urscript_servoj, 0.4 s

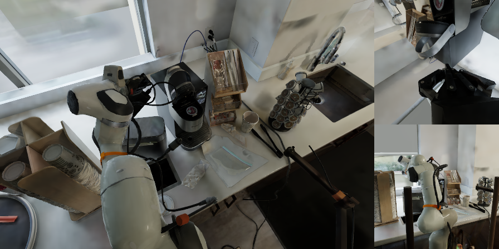R joints 7 25 -15 -73 -54 127 17, 804 -197 406, 47 -75 -47, 21 61 -76, 0. Camera 197 -61 958, 51 -27 -82, -47 -89 0
servoj([0.1296, 0.4419, -0.2541, -1.2675, -0.9507, 2.2158, 0.2992])
rq_move(255)

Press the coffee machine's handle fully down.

servoj([-0.0115, 0.5864, -0.2427, -1.1042, -0.8842, 2.2996, 0.1589])
rq_move(254)
